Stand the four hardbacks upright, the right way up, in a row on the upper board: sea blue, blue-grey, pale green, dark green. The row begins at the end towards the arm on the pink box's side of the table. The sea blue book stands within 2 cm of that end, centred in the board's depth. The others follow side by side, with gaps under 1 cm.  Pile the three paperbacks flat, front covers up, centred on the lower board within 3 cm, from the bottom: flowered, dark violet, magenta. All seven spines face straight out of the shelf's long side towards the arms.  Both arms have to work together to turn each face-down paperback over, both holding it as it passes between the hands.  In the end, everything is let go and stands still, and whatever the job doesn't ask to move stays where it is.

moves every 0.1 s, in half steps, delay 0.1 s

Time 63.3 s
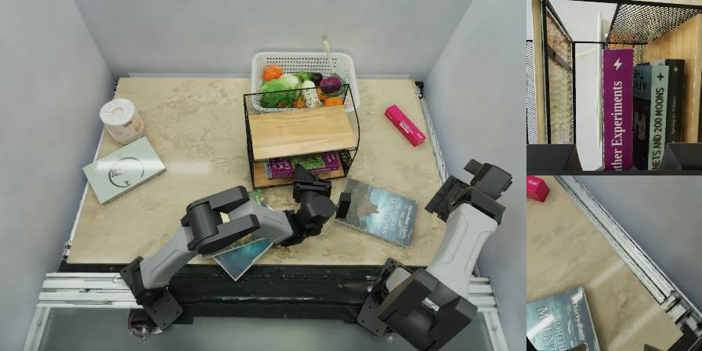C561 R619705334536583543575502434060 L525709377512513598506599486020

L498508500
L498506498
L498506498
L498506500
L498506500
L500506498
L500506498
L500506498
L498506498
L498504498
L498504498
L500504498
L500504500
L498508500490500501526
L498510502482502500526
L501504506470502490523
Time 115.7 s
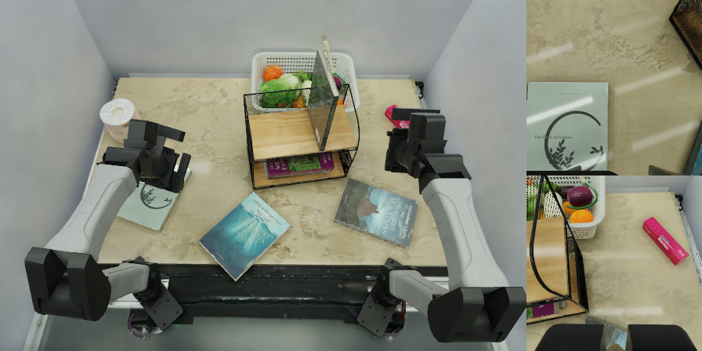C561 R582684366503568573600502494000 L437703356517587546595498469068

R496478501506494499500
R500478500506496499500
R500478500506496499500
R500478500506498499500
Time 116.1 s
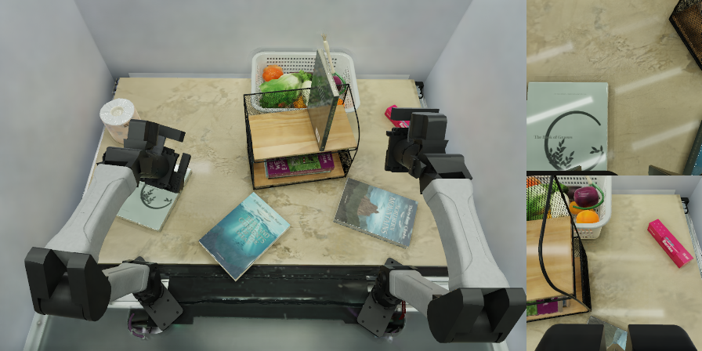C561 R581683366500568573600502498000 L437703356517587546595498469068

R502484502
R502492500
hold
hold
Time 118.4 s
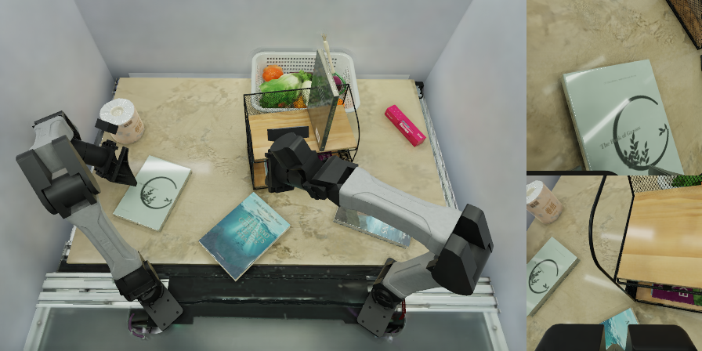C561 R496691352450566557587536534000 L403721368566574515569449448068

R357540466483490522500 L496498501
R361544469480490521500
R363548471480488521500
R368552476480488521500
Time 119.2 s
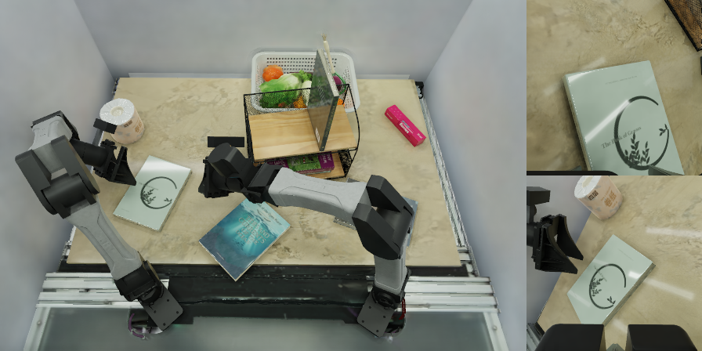C561 R455700352430556545571559538000 L403721368566574516569449448068

R386594525481484525500
R405596532483484522500
R427596548485488522500
R462570533486492514500
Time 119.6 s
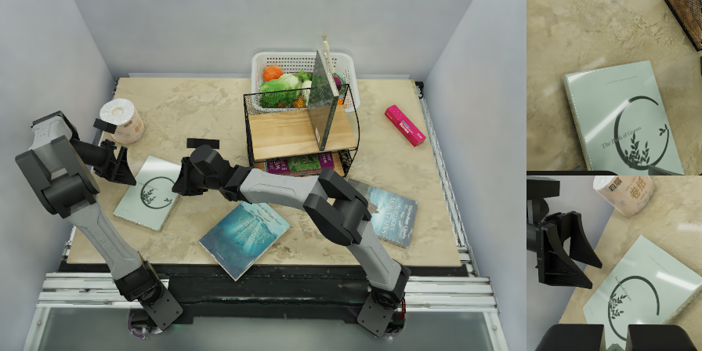C561 R435712358419545536558571540000 L403721368566574516569449448068

R485546510487496506500
R491524489490496501500
R488514485494496503500
R490518487494498501500
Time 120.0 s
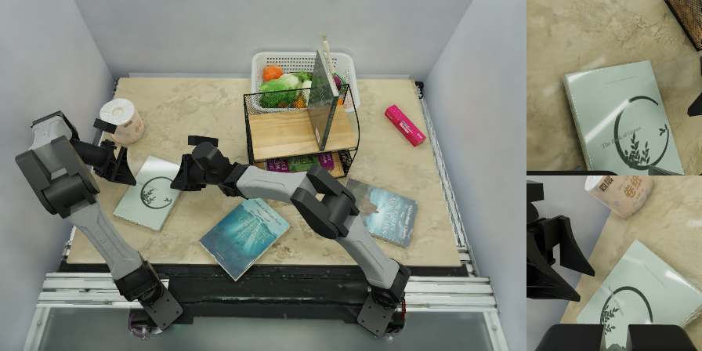C561 R433716363416543534554575539000 L403721368566574516569449448068

R492526487494498499500
R494526487494500499500
R497524490
R499516494
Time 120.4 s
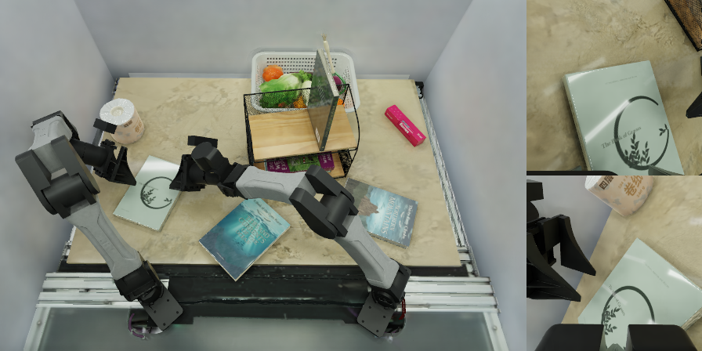C561 R432718363416543533553576537000 L403721368566574516569449448068

R499510494
R499508496
R501508496
R499506496
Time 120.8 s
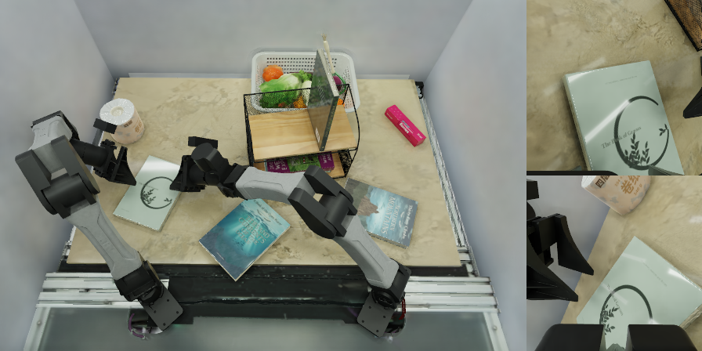C561 R432718363416543533554576537000 L403721368566574516569449448068

R501504496
R501506496
R502506498
R502504500
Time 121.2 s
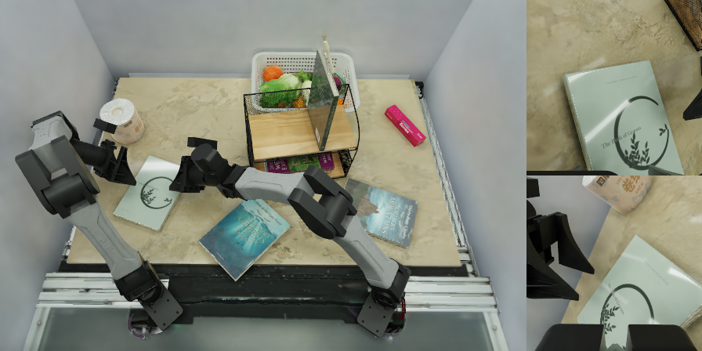C561 R432718362416543533553576537000 L403721368566574516569449448068

R504506501
R504506499
R504504501
R504506501
R504506499
R504504499
R502504502
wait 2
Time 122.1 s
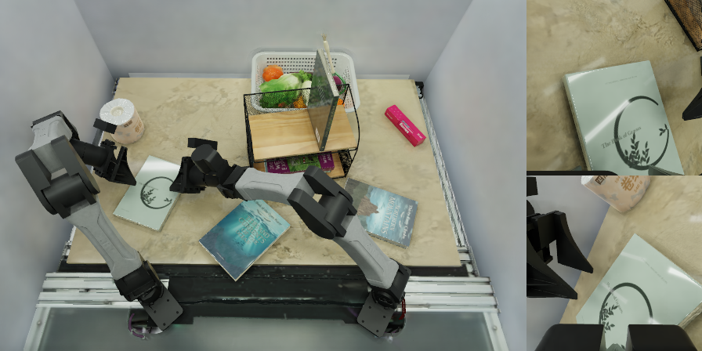C561 R432719362416543532554576537000 L403721368566574516569449448068

hold
R499520496 L501522496
R497538492500498498500 L503544492498500500500
R496552488 L506554487
R498560486498496496500 L512558480492500497500
R498550486 L510542483494500497500
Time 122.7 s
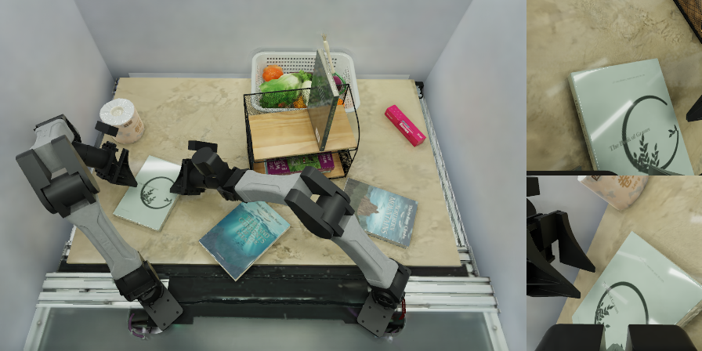C561 R432724361416543532553576537000 L402726368565574516569450448068

R499536490 L508528485494500497500
R507546491497498492500 L510518487
R517562488496500488500 L510514487
R536608479491500475500 L514514486
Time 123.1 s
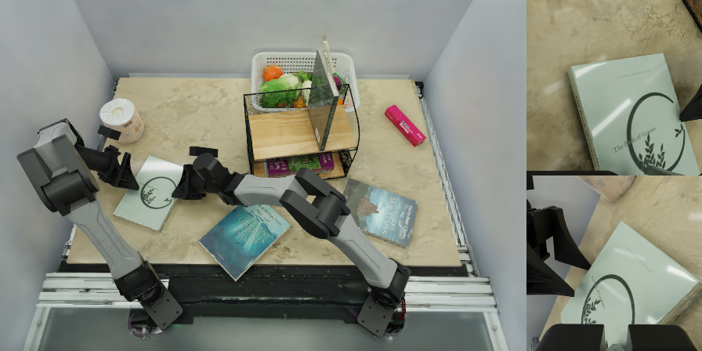C561 R432728361416544532553576537000 L403728368566574515569450448068

R555656471487500463500 L520514485
R564676466484500456500 L526512483
R574698462482500450500 L532506482
R570692465484500454500 L536504479
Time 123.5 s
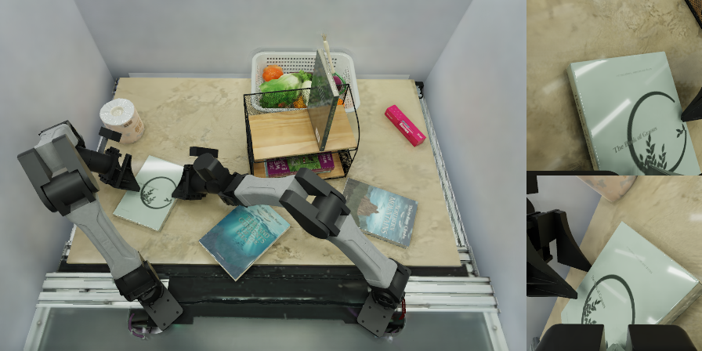C561 R432728361416543532553576537000 L403729367565574516570450449068

R568688465484500456500 L542502479495500493500
R564680468485502458500 L556498477490500485500
R561674470487502457500 L569494475487500477500
R557668471487502461500 L577486474487498475500
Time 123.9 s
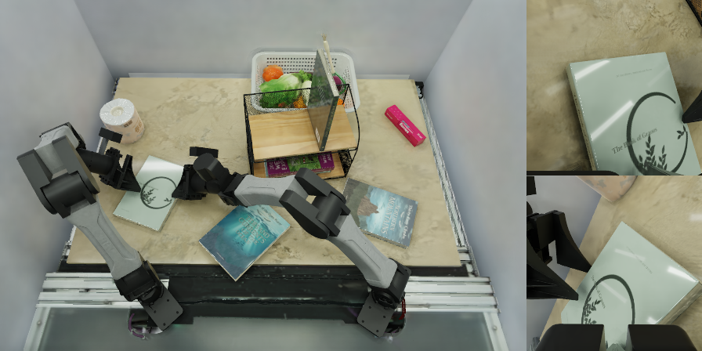C561 R432728361416543532553576537000 L404729366565574517570450449068

R555658473487502463500 L576478478489498477500
R555650473489502465500 L572466481492498485500
R555642473489502465500 L576452480495496489500
R555632473490502467500 L580438478495496493500
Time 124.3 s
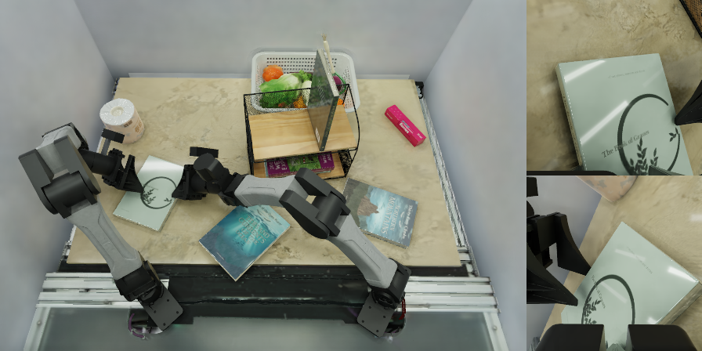C561 R432728361415543532553576537000 L406729366565574516570449450069

R551618475490502471500 L586428475495494493500
R549608476491502473500 L591428472495492493500
R548596478491500475500 L595432472495492493500
R542582479493500479500 L599436469495492491500
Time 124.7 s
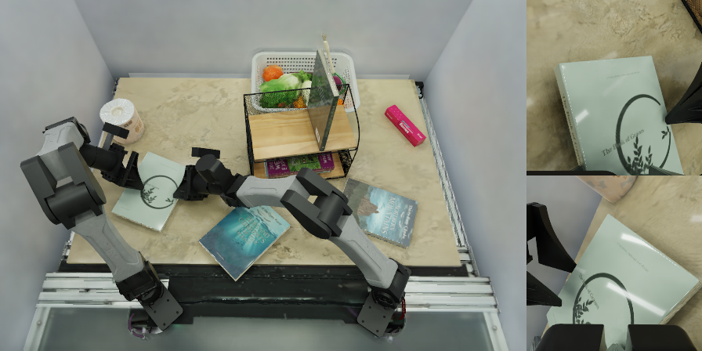C561 R433727360415542532553576537000 L408719364555581518576459450069

R538568479494500483500 L601440469495494491500
R534558482494500485500 L601446467495494491500
R530546484495498489500 L600452465493494491500
R528538484497498490500 L600456463493494491500
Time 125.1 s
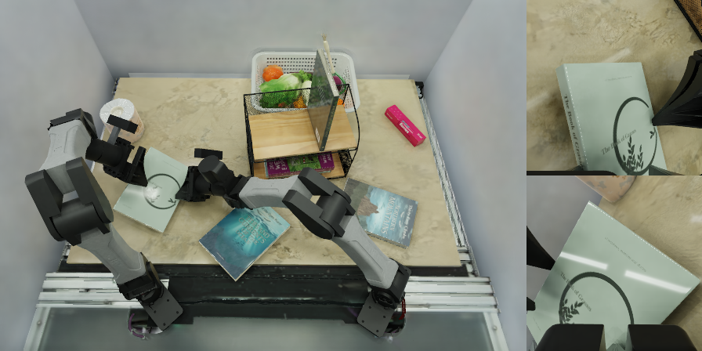C561 R435727359415542533552577537000 L413711363548585521581467451069

R526530485497498492500 L598460463495494493500
R524526485497498492500 L600464461495494493500
R524522483497496494500 L598468459495496493500
R524524483497498494500 L598476459493496493500
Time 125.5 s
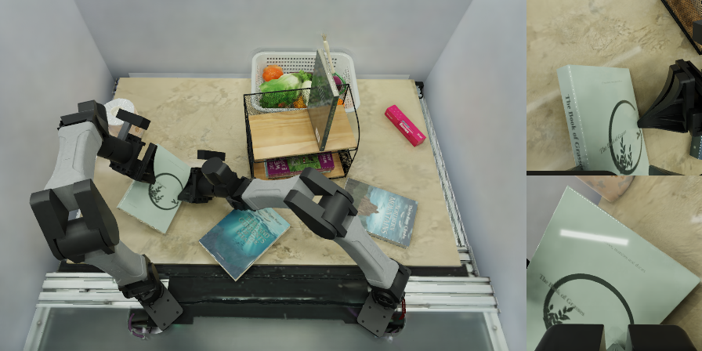C561 R437728358415541533552577537000 L422702360539589524584476452069

R526526481497498492500 L597482457493496493500
R535520477497496492500 L597488455491496493500
R543510476497496494500 L593492454491496491500
R546480478 L585502455491496493500
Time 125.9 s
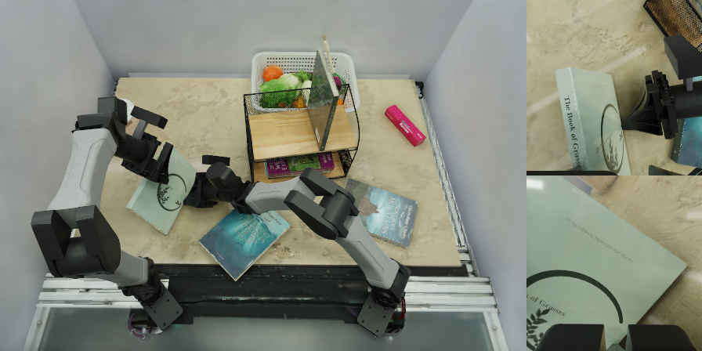C561 R441732356416544532554576536000 L431697358536590526585480452069

R552464477 L577506458491496493500
R548456480 L569512459491496493500
R542446485 L560516462489494495500
R530438494504496503500 L546518468490496497500
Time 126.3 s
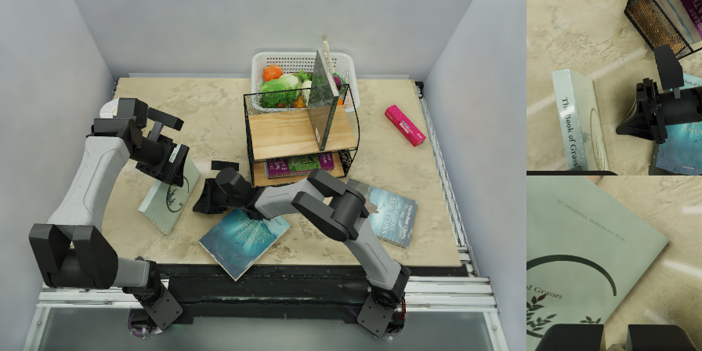C561 R449733350418548530556575535000 L443695354536589527585479452068

R519430504507498505500 L535520471492496497500
R509434509507498507500 L521516477494496497500
R505438511507498509500 L514512480
R505448511505498507500 L510500483498500498500
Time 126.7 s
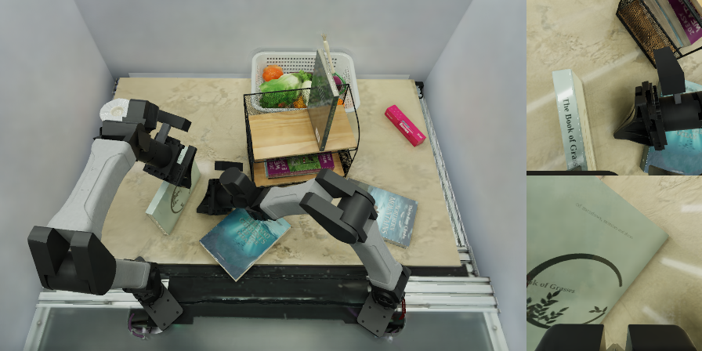C561 R451729349418548530556575535000 L446695353537589526586478454068

R505454511505498507500 L510488485
R508448499504496503500 L496478484504496503500
R512442486506494499500 L484468484511488509500
R527426460507488491500 L463476493524480517500
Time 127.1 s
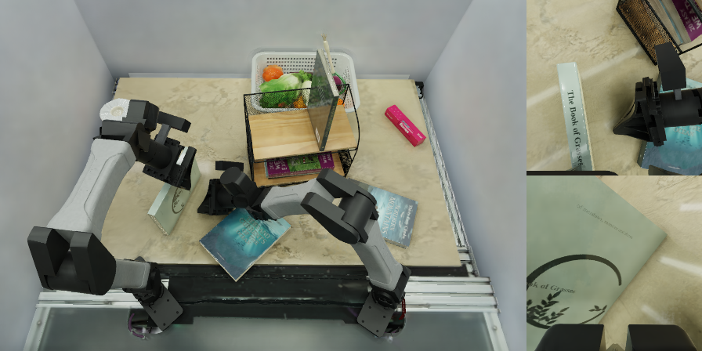C561 R453730349419550530558574535000 L445694351536590525587478456068

R537410439510482487500 L445486493533472524500
R550400433516480484500 L453520498529474523500
R558396434520478483500 L463552497516476518500
R579404452524482481500 L483572506504484512500
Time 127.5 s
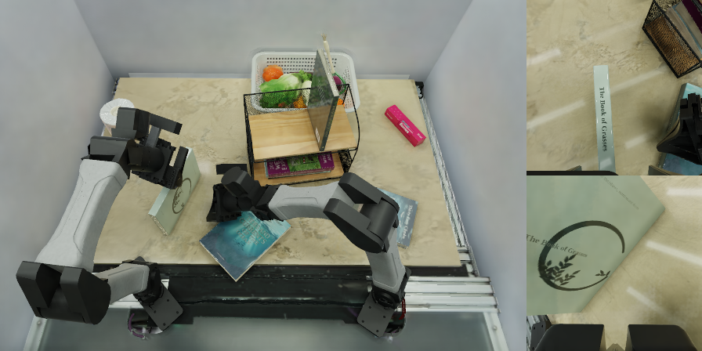C561 R461723339425562523565565538000 L439691353524586545593494463068

R593414470526484479500 L498578512497490506500
R608420492527490478500 L505564511496496502500
R618422505529492478500 L508556503494498503500
R628426524532496480500 L509538493
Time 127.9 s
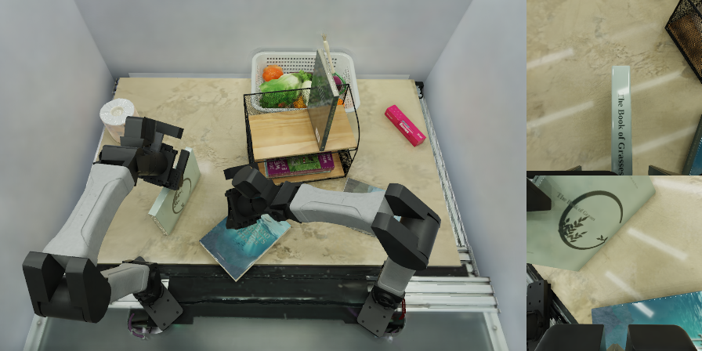C561 R481712330436574520572549549000 L438701357518586547595498468068

R639428547534502482500 L509524489
R648436566536510481500 L508520487
R648440570534512480500 L509520489
R648446572534516480500 L509518489
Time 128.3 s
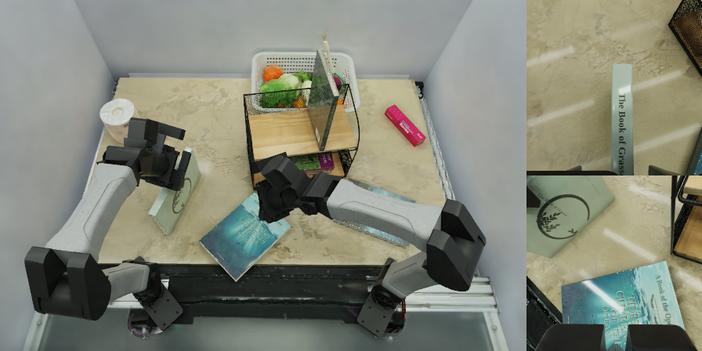C561 R501704335445578530578536551000 L438702357517586547595498469068

R649448574532518482500 L509518489
R650452572530522482500 L505514489
R648452570530524482500 L503506494
R648452566528528482500
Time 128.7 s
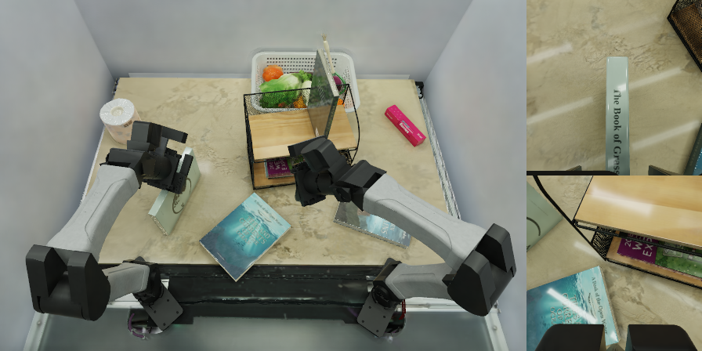C561 R525698347458578546587522543000 L439705356517587545595498468068

R651454561526530483500
R654452557524534485500 L500496500
R656448553524534485500
R653444545523536487500
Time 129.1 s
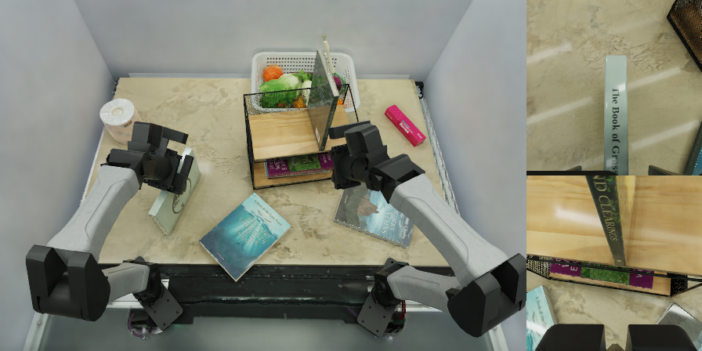C561 R549692358475575561596511526000 L439705356517587546595498468068

R650440539523536487500
R637432533523534489500
R627424530525530491500
R579428520523516493500
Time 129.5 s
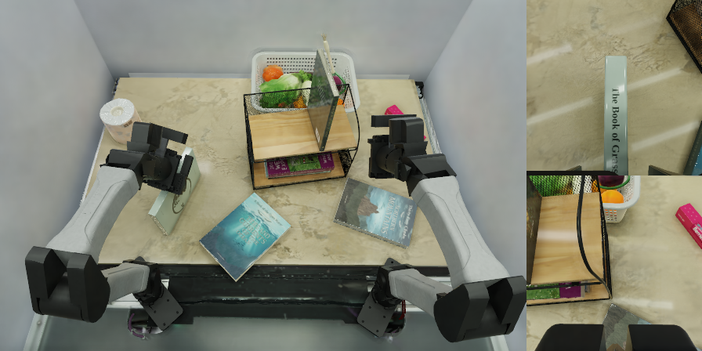C561 R574689364495573568600505503000 L439705356517587546595498468068

R536438512520504495500
R509448507518498498500
R505450507516498498500
R505450507516498498500
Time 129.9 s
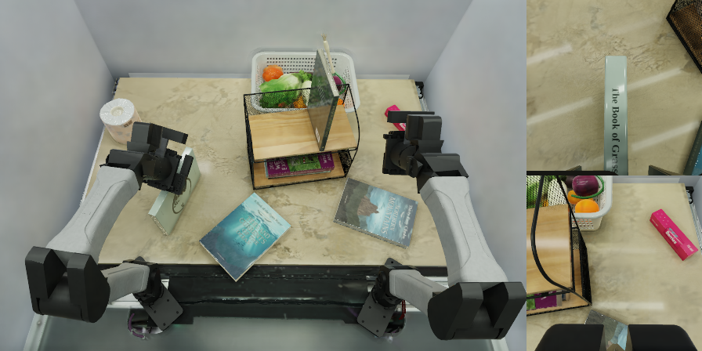C561 R581687365500572570600502497000 L439705356517587546595498468068

R505450507516498500500
R505458505514498500500
R502476502508498501500
R498492500
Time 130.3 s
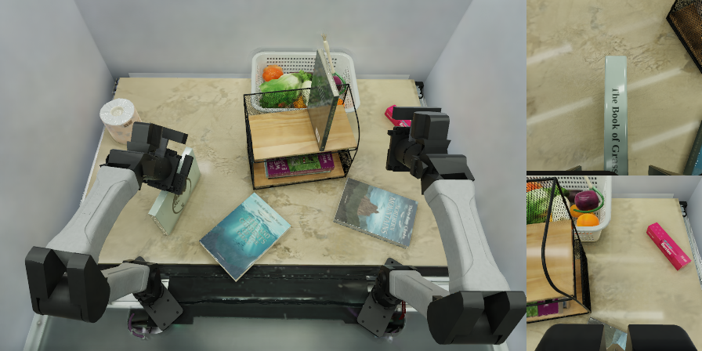C561 R582681366501567575600501498000 L439705356517587546595498468068

hold
hold
R500500500500500500540 L500500500500502498460
R500500500500502500540 L500500498498500496460
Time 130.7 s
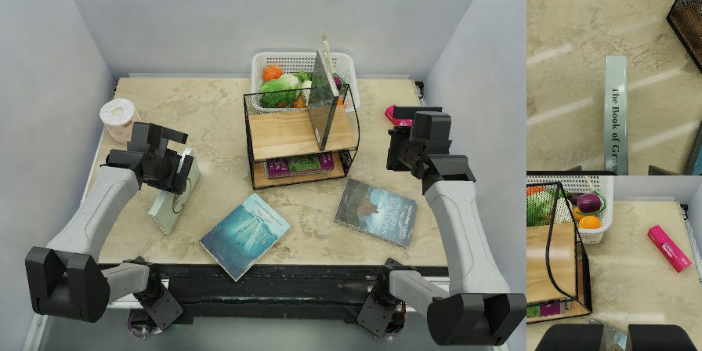C561 R581681366500566575600502499004 L439705356517587546595498468060

R500502500500502500540 L500500498498500498460
R500500500500502500529 L500500498498502498469
R500502500500502500512 L502500498498502498484
R500502500500502500505 L502500498498502498485
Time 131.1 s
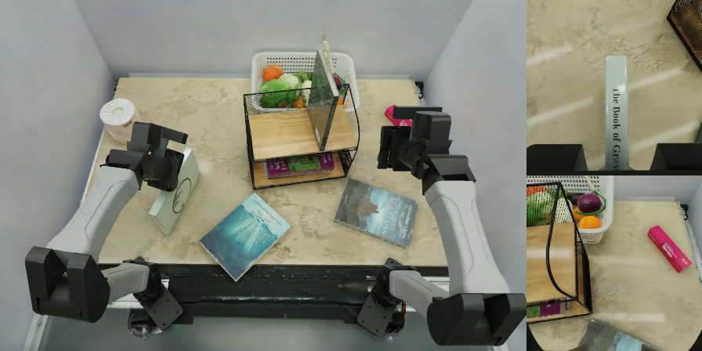C561 R581681366500566575600502499061 L439705356517587546595498468015

L502488498498500498485
L502476498498500496485
L504448498499502496490
L506422499503502496490
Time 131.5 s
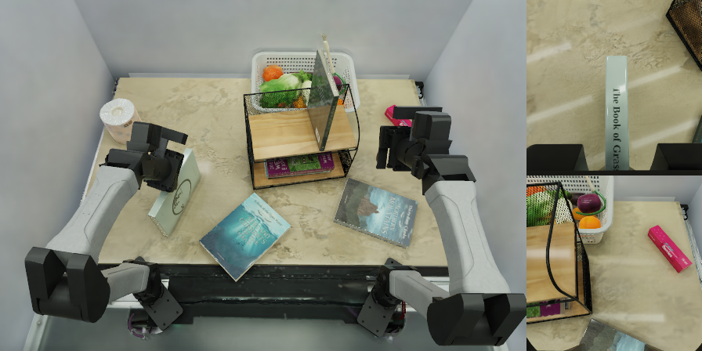C561 R581681366500566575600502499061 L439704354517588543595497468015

L522396495517506490490
L535376491530510484490
L556370463537520477490
L575370438541530471490
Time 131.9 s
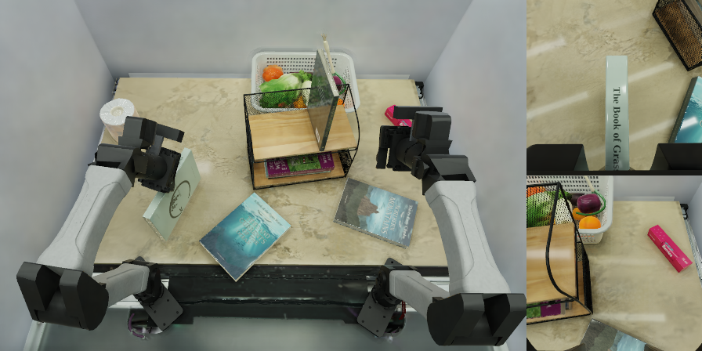C561 R581681366500566575600502498061 L440694349521588543594494465015

R492498497497504506500 L596390431535544471490
R483494494496508513500 L606410432527554476490
R454482486492520533500 L618438461523560489490
R429470479488530550500 L621456483520562499490
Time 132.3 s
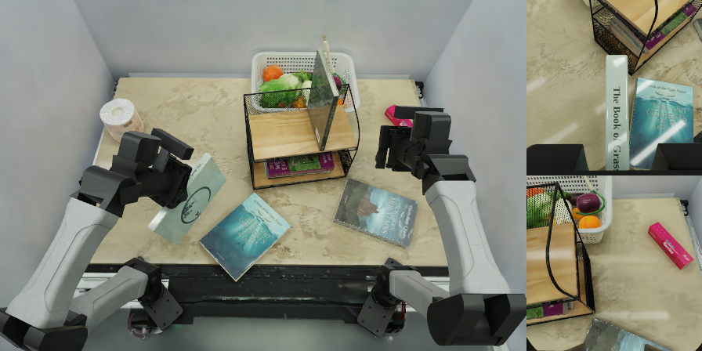C561 R580681365499567574600506495061 L455682337543578545579492440015

R410460471482540565500 L623470515525554509490
R401458466477548571500 L624478541532546512490
R399460465471552574500 L624482555538536513490
R400462462467552575500 L622484559542532513490
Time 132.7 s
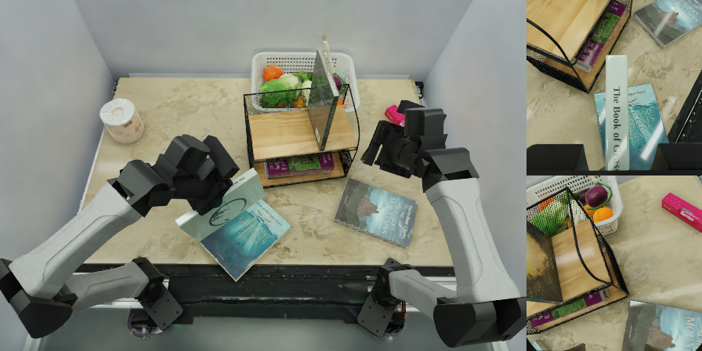C561 R567675358492573568592532477061 L476683336552578533555499416015

R408466461465552571500 L622480559546526510490
R410470461462548567500 L622478559547522506490
R414474461459546562500 L618474558547518504490
R417476462455544558500 L614472556546514500490
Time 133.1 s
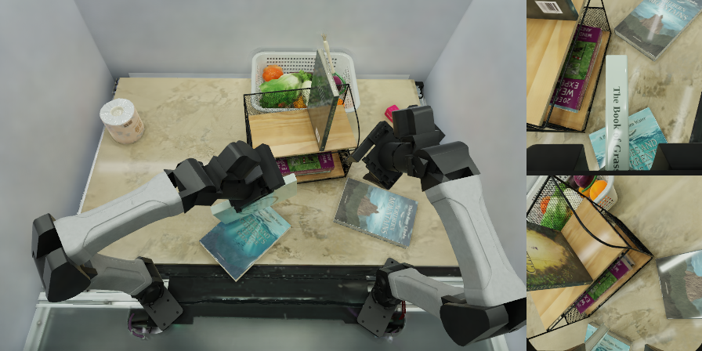C561 R552670350482580557566553446061 L499689343554576536535518408015

R415482468451542555500 L599466550542510499490
R414486477448540551500 L588462543540508497490
R410498493444536548500 L559454535531502494490
R410506505443532544500 L536448530523500493490
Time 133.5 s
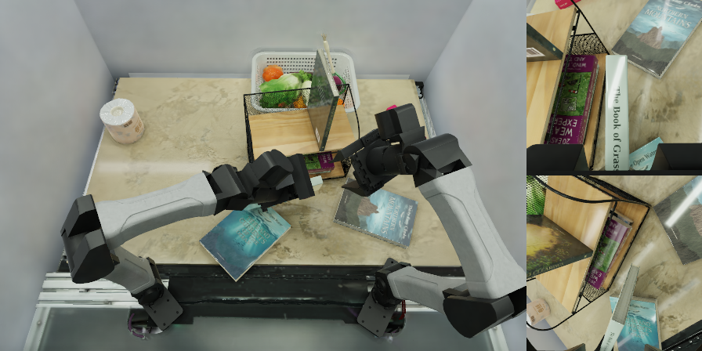C561 R541668346474586544543551426061 L511692346555573541528530409015

R434506506457522530500 L521446526519496492490
R461500497474512519500 L521444524517496490490
R479490495487504512500 L521448522515496490490
R487492494493500509500 L521448520515498490490
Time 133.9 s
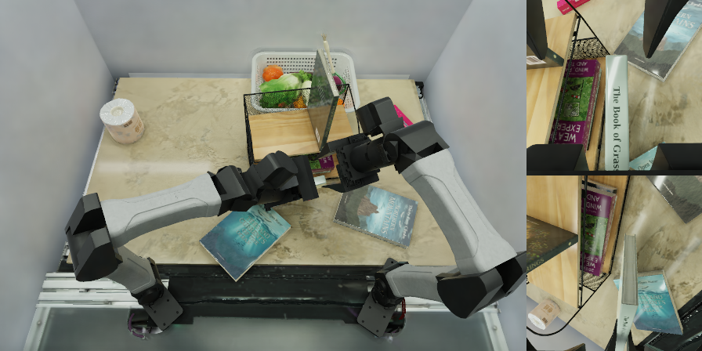C561 R533670347467589531527541413061 L512691348554572543528533410015

R489494493495498505500 L518456516513498490490
R491498493494498503500 L511472509509498495490
R493498495 L504488503
R494500499 L500496500
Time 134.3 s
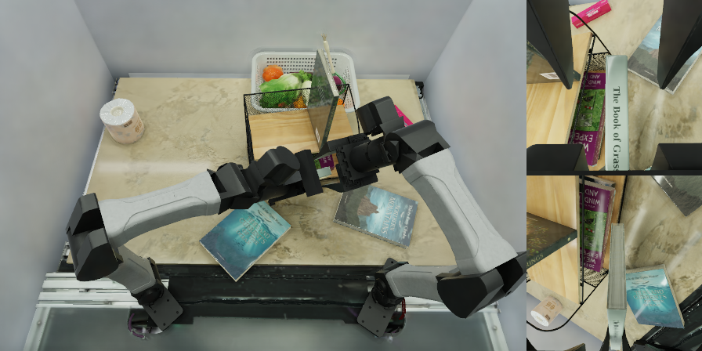C561 R532669346465589530526540412061 L515685350556567548530538412015

R496502499
hold
hold
hold
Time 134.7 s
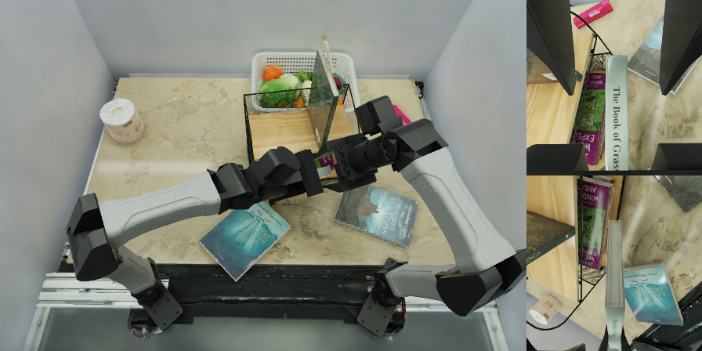C561 R531669346465589529526539412061 L515685350556567549530538413015

hold
R491518505
R479536509500498500500
R475552513
R481572508493500495500
R485574508491502493500
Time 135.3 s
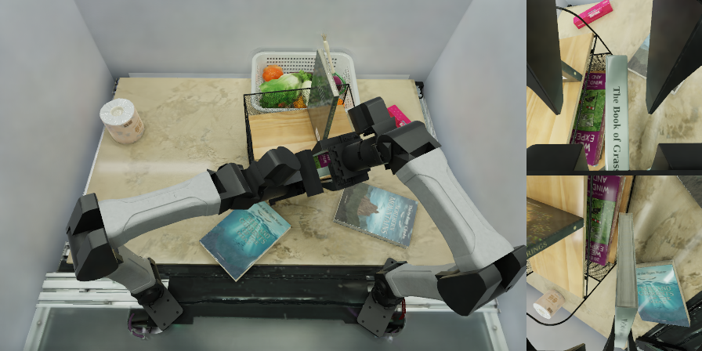C561 R527672348462587531527542414061 L515685350556567549530538413015

R489570509493504493500
R499556506495504493500
R506544503495504493500
R510534501495504493500
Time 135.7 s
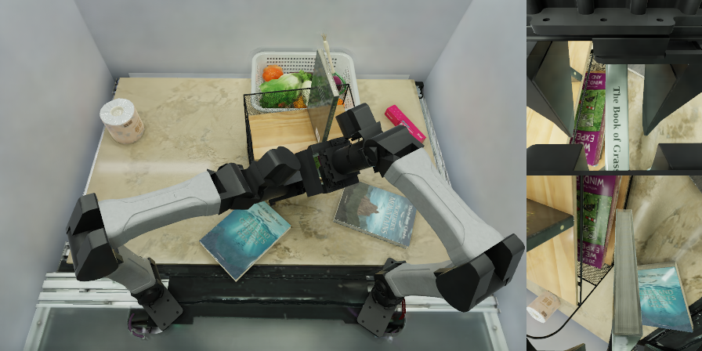C561 R524677349461588529527541413061 L515685350556567549530538413015

R510530501497504494500
R510530501497504494500
R510530501497502492500
R510522501497502494500
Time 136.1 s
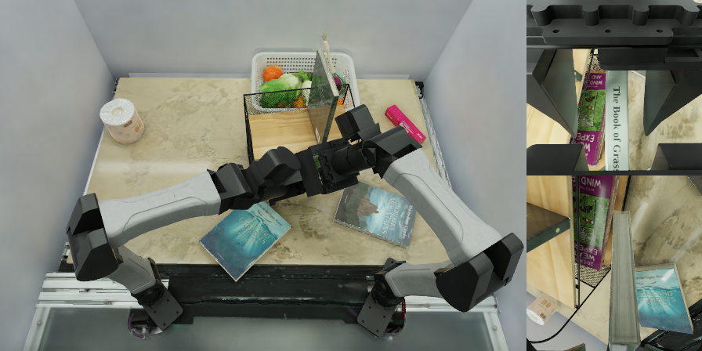C561 R524679349462588529527540412061 L515685350556567549530538413015

R506512501
R504508501
R502504502
hold
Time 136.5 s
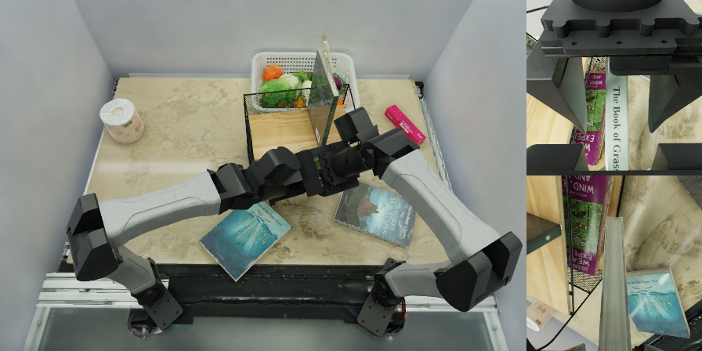C561 R525681349464589528527539412061 L515685350556567549530538413015

R500500500500500500460
R500500500500500500460
R500500500500500500460
R500500500500500500476
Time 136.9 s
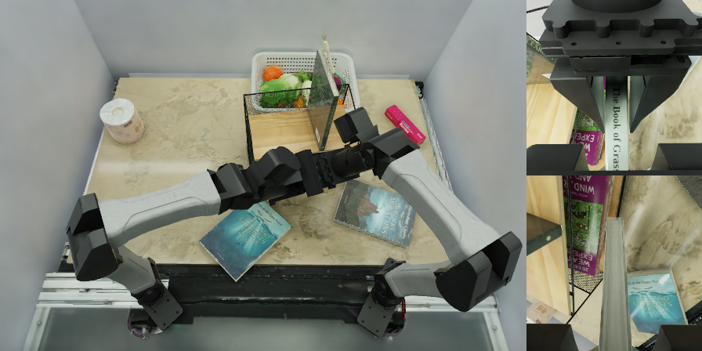C561 R525681349464589528527539412016 L515685350556567548530538413015

R500500498500498500484
R500500498500498500484
R500500498500498500484
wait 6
L489488489500502500540
L475476479498502500540
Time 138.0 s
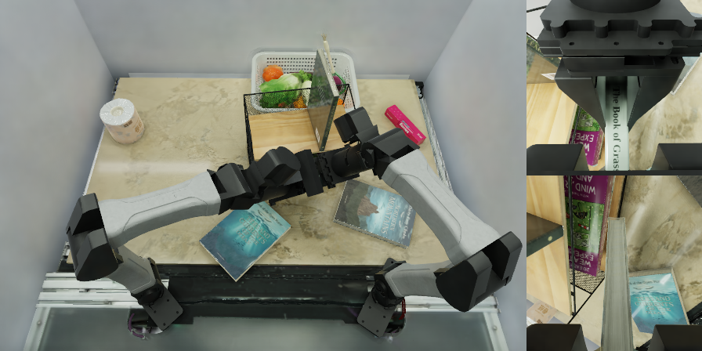C561 R525681349464589528527539412016 L515685350556567548530538412019

L459458467498502500540
R496488502 L452454456498500500519
R502478504506504501490 L461476467496498501500
R512476502510504497490 L471498481494494503500
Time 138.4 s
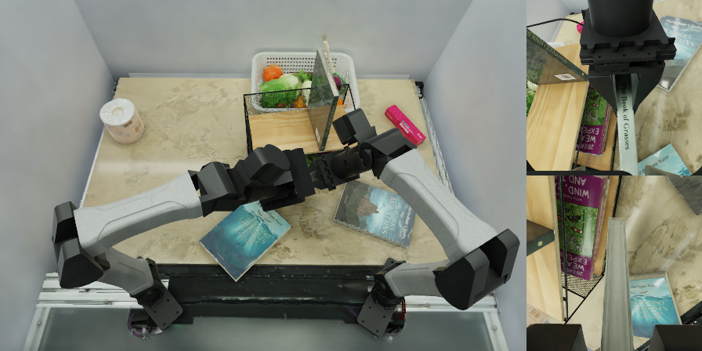C561 R526683348466590526529537412016 L509674345559564548529539413061

R542470501518508482490 L459520511488482504500
R567460502526510470490 L442532532484472502500
R589440501539508459490 L405534559479454493500
R599422505550506453490 L372538575474440487500
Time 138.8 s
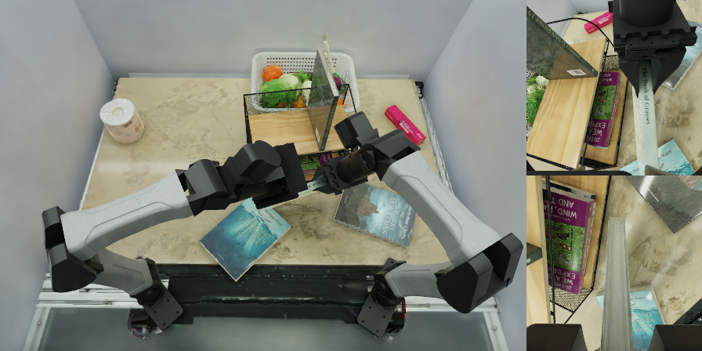C561 R533685346479594527532533411016 L504672348557564552535539415061

R606408507558500450490 L352554569468434484500
R607404502558494446490 L350568557463434482500
R602402497557486442490 L350576539461434481500
R596400496557480442490 L350574525461432477500
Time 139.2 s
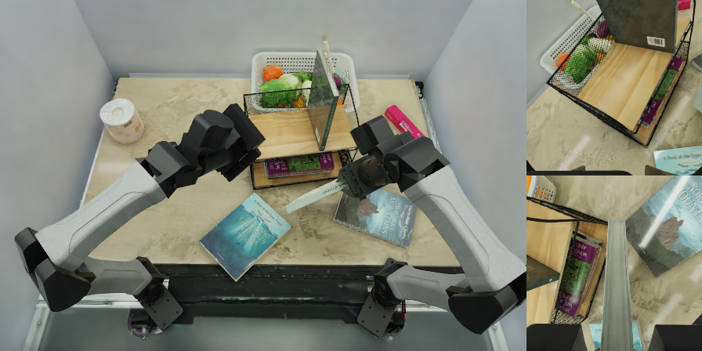C561 R550675342504588547548540421016 L476671365540561568571527435061

R582400498555472445490 L352572509464432472500
R574402497551466445490 L355570500468430468500
R558408499548460448490 L375570486470438468500
R546414498544456450490 L395570479472444469500
